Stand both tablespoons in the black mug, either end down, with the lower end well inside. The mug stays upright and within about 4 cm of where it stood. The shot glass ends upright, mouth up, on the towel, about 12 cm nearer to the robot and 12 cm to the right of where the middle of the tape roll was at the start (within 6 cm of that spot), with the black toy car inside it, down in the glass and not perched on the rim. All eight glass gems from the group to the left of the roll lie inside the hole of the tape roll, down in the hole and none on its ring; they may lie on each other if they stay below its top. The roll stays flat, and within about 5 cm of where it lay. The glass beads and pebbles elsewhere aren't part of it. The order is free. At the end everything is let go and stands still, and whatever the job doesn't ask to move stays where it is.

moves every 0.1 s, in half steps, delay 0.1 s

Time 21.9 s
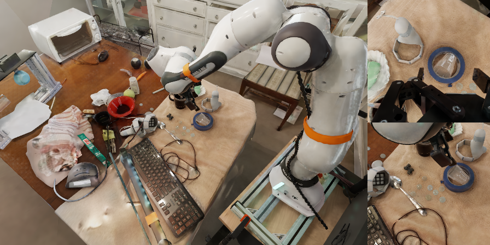C552 R519692420552585502500502400080e573571369

R518574488500556506500
R512576490500556506500
R502576492500556506500
R496574496500554506500
R490556498500542504500
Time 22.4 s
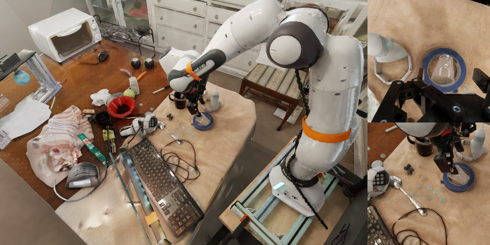C552 R524703418547587485468500405080e574573374

R488552500500526502500
R484546500500514500500
R482538500502508500500
R482538500502506500500
R482536502
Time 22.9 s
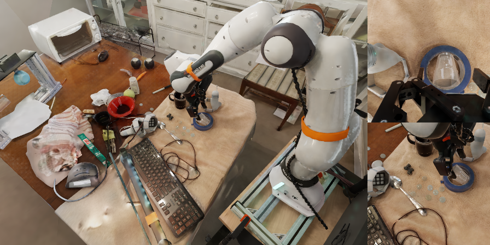C552 R525709418544587480459500409080e573576377

R484536502
R484530502
R486530504
R486532504
R486532506
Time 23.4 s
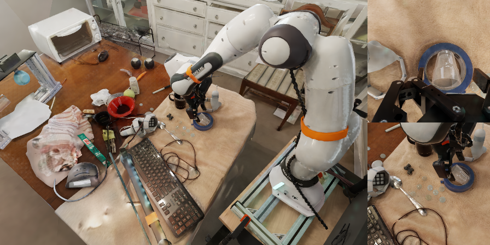C552 R525712417544588480459499409080e572577378

R486528506
R486524506
R486520506
R486518506
R486514506
